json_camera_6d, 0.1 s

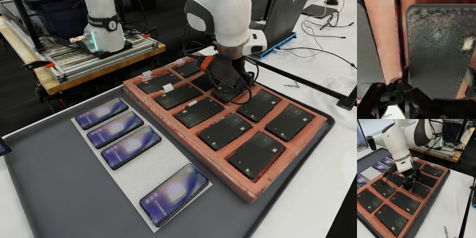R 197 -116 728, 24 50 83, -68 -52 51, 75. Camera 466, 2 -72 -69
{"arm": {"position": [0.197, -0.116, 0.728], "rotation": [-0.689, 0.690, -0.222, -0.685, -0.520, 0.511], "gripper": 0.075}}

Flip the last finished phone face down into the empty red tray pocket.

{"arm": {"position": [0.204, -0.114, 0.727], "rotation": [-0.691, 0.686, -0.228, -0.683, -0.518, 0.515], "gripper": 0.044}}
